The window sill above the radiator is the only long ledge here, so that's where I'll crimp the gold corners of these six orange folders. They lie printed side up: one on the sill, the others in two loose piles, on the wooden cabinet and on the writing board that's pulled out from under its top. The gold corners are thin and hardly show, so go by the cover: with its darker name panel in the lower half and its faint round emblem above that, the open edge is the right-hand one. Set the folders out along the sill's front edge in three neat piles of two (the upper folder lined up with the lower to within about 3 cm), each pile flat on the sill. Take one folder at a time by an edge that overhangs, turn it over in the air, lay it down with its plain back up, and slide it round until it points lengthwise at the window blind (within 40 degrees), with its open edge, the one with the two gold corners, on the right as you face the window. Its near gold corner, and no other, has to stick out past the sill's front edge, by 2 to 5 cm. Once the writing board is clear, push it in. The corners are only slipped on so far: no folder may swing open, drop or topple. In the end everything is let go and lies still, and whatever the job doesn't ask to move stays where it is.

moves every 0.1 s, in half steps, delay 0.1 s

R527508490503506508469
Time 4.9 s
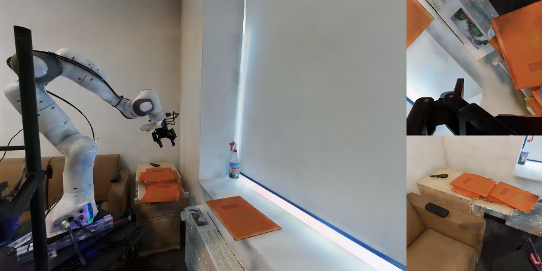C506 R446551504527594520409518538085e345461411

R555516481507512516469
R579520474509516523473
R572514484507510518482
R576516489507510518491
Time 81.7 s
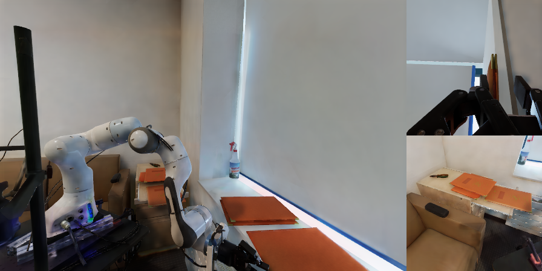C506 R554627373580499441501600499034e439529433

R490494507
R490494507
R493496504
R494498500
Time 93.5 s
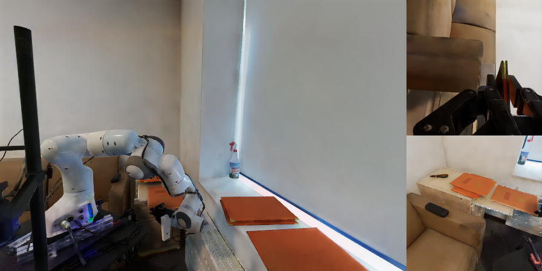C506 R420647496409501542498400499017e438542426

R535366439489480503490
R555356422480478503490
R563358411476476501490
R561364405473474499490
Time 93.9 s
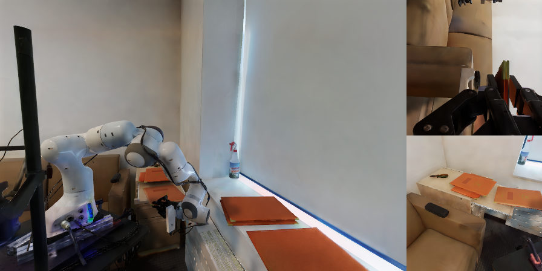C506 R427633490407503536498400504017e438531426

R561370402472474500490
R559374404470474499490
R559376407469474500490
R558376408467476499490
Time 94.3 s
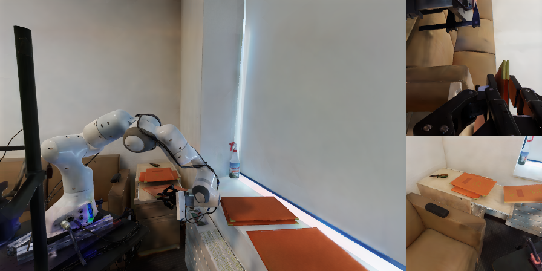C506 R437614478404510525495402518017e436517427

R556374409466476497490
R554372409465476496490e480440531
R552370408465476496490e480442534
R548368409463476494490
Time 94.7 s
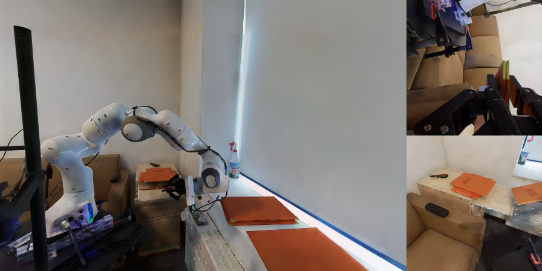C506 R446596466402515513490406532017e433508429

R546366411462474493490
R544366408459476493490
R542366407458476492490
R539366407455476489490
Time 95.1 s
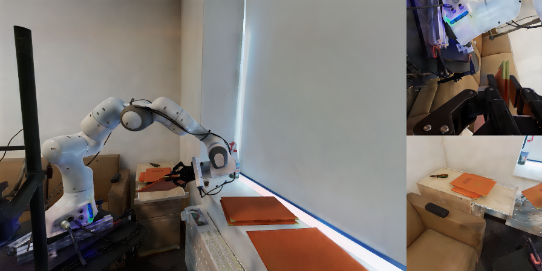C506 R453577454402522498480414547017e430499433

R538368408453476487490
R535370411450478487490
R534374415449478486490
R532382419449480483490
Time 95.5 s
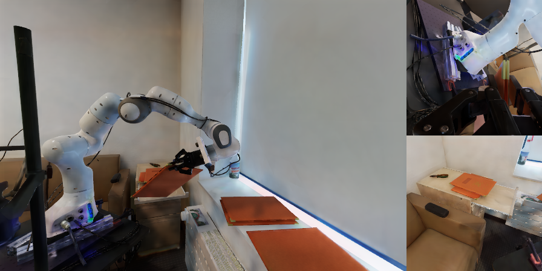C506 R459559442406528481466428561017e426493436

R531388424449480483490
R528394429449482480490
R528400432450482479490
R528408438452484477490
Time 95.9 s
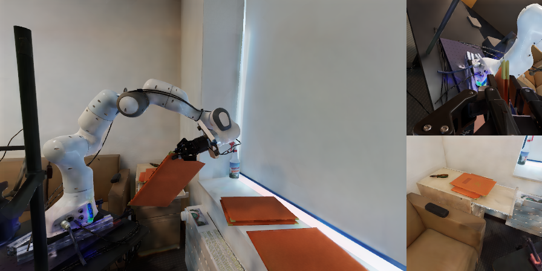C506 R464544432413531463452448571017e422487439

R528412441452484475490
R528422443453484473490
R531430443453482470490
R534442443455480469490
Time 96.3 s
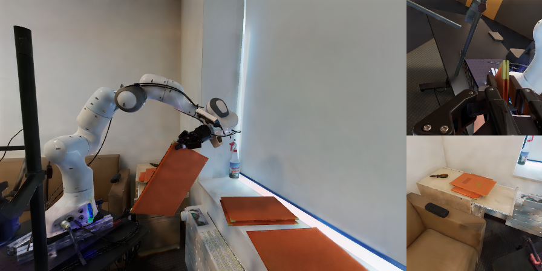C506 R469532424421533448439471574017e418483442

R534450443456478468490
R537458443457476466490
R538462442457476466490
R544468442459474465490
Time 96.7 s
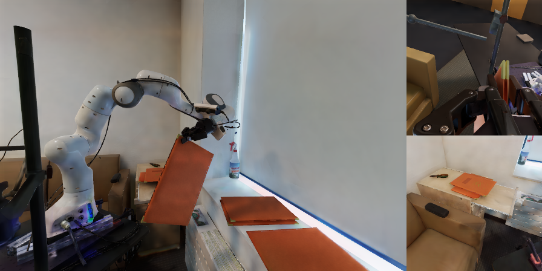C506 R475525419434535434428496570017e413479444

R545474441460472463490e452462509
R551482440463472460490e453464507
R554486440465470459490
R559494440467470459490
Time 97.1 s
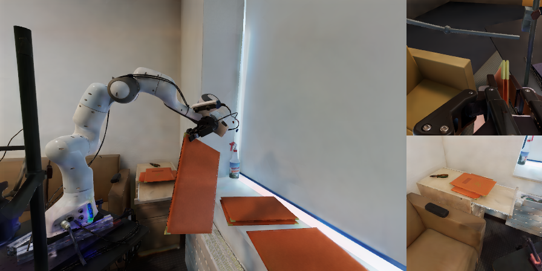C506 R484523412450535421421520558017e408475445

R564500439469470458490
R568512438472470458490
R571520438473470456490
R549514450479478468490
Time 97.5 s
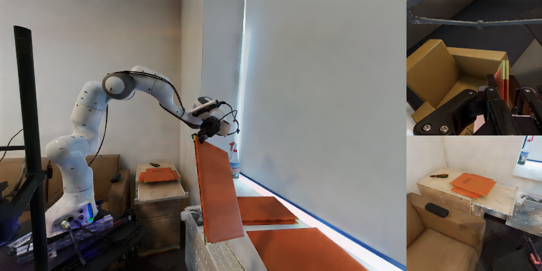C506 R495526406470533411420542543017e404472444

R547520450483478469490
R554526449483478466490
R551522452486478469490
R552530450486478469490
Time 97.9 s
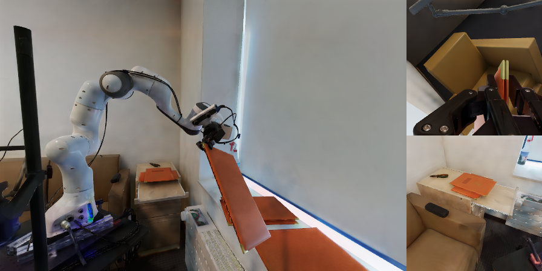C506 R503531400485530406423556531017e403471443

R556538449487478468490
R556538452489478466490
R558544453490478467490
R561550453490476467490
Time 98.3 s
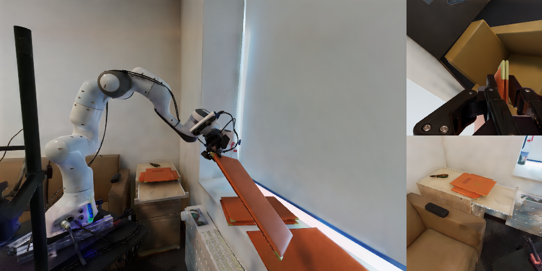C506 R511538395499528404429567520017e403471442

R564556453490476467490
R565566455491476469490
R565570455494476469490
R565570457496476470490
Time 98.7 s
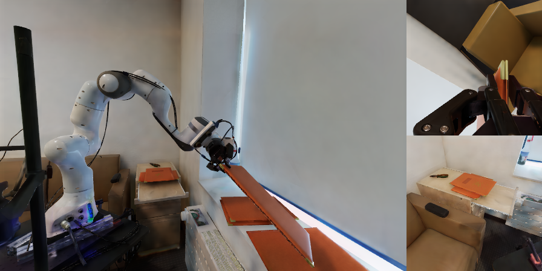C506 R520548389516524404438578509017e406472439

R551552466496482476490
R545544469497484477490e527520496
R540536474497486480490e523518497
R538530479499486482490
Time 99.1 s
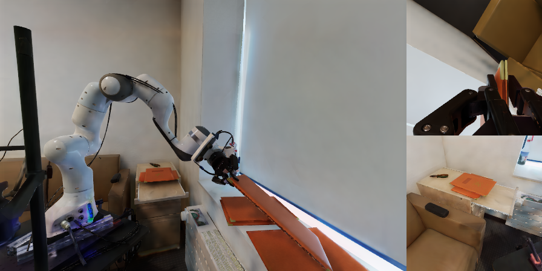C506 R526556385525522406444582504017e409475438

R534526483497488483490
R531522486497490486490
R527518487497490486490
R524516487496492487490
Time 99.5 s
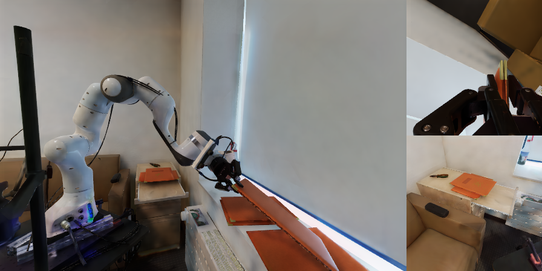C506 R529560384531521407448585502017e411476437

R524514487497492489490
R523514486497492489490
R523514486497492489490
R520510486497494489490
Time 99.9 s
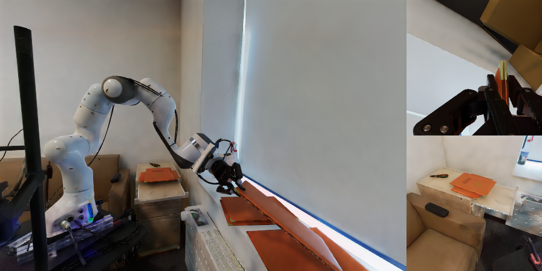C506 R531562383534520408450586500017e412477437

R517508489499496490490
R516504490499496493490
R514500491499496493490
R514498491499496493490
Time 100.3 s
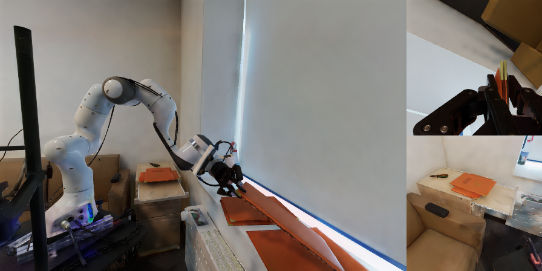C506 R531564383535520409451587500017e413478437

R513498490499496493490
R510500490497498494490
R508504491
R506504494
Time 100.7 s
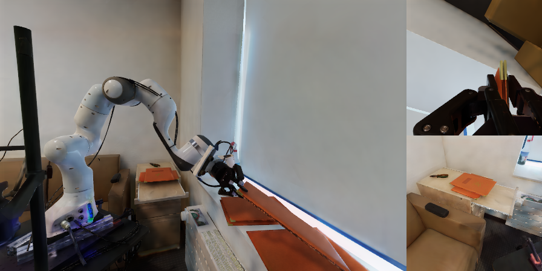C506 R532563382537518409453588498017e413478437

R504502499
R506498500
R504496501
R503496500
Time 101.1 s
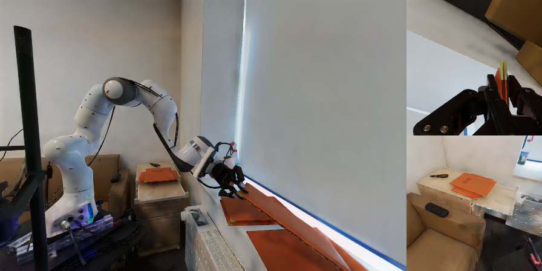C506 R533564381538517409454589498017e414479437

hold
hold
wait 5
R514522491501492493490
R530546482503482486490
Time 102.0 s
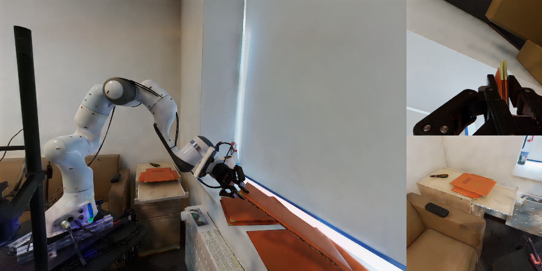C506 R533564381538517409454589498017e414479436

R538564476506478483490
R542580469507474482490
R547584465508470480490
R547574470508472480490
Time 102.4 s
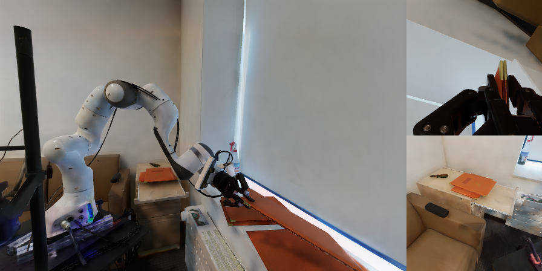C506 R539571378549514414462592493017e418483434

R549574470510472479490
R554574472513470479490
R548566477511472480490
R551570474513472482490
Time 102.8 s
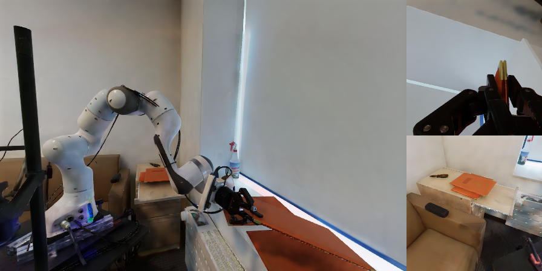C506 R545582373563510423473596491017e423489430

R552574473514470480490
R547566479514472483490
R544574479511476486490
R542576483511480489490
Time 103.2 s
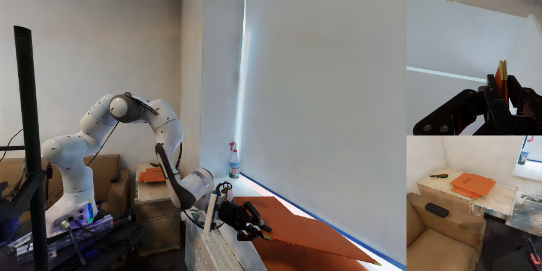C506 R552591370574506433484598491017e428498426

R541576487510482490490e535574501
R537572491508488494490e533570510
R530562496506492497490
R525550506504494499490
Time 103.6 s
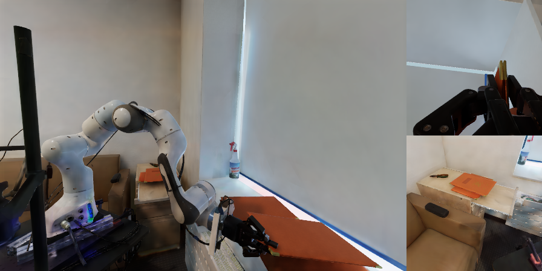C506 R556601367579504439490599494017e432507424

R523540508503496500490
R517532508
R516524507
R514520508e511524528
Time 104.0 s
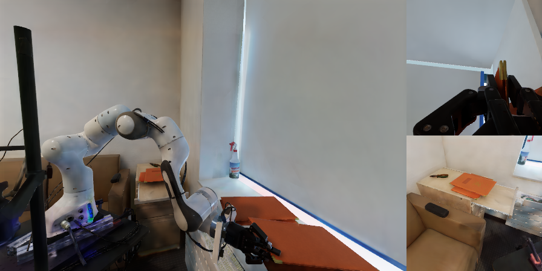C506 R559607368580504440490599494017e434513424

R516518510e511522531
R514518511
R511516511
R507514507
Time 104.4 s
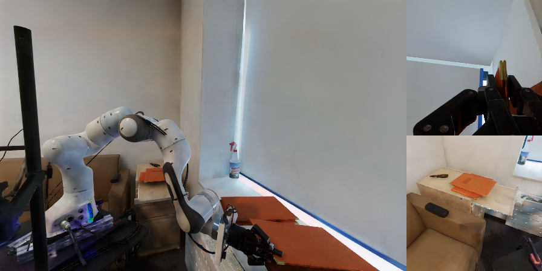C506 R561608369580503441491599493017e435516426

R501512501
R499510499
R499508499
R499508499
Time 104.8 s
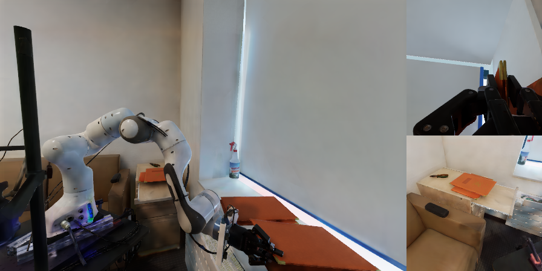C506 R562609370581503441491599493017e436517426

R497508500
R497506500
R497506500
R499506499
